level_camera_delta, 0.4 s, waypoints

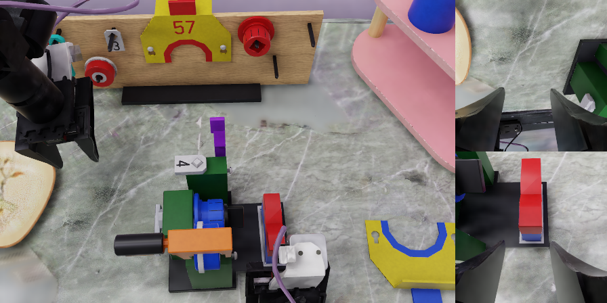R 66 635 179, -5 36 93, 100 2 5, 53. L -234 564 331, 15 98 13, 98 -17 9, 56. Camera 706, -1 86 51, 100 1 0

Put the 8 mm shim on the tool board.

R502499501501501498501 L495501499499498503501
